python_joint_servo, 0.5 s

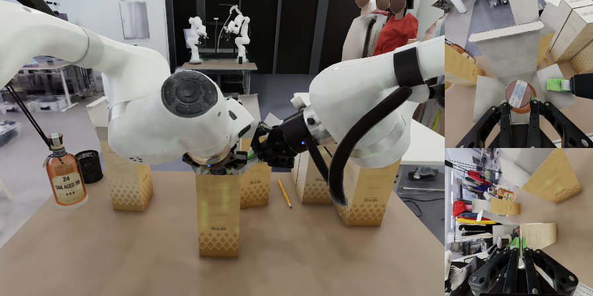R joints 76 -28 -36 -147 44 169 5, 438 -52 267, 33 72 -61, 2 -65 -76, 3. L joints -20 -17 -27 -137 47 148 -79, 429 22 244, 70 -7 -71, -8 -100 1, 34. Camera -159 -14 580, 90 4 -43, 5 -100 0
right.servo_j([1.321, -0.486, -0.626, -2.563, 0.766, 2.958, 0.087])
right.gripper.move(0.003)
left.servo_j([-0.348, -0.290, -0.472, -2.393, 0.822, 2.590, -1.379])
left.gripper.move(0.034)

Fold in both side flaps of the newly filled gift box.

right.servo_j([1.323, -0.486, -0.628, -2.563, 0.767, 2.960, 0.086])
right.gripper.move(0.000)
left.servo_j([-0.340, -0.285, -0.478, -2.396, 0.840, 2.598, -1.395])
left.gripper.move(0.056)
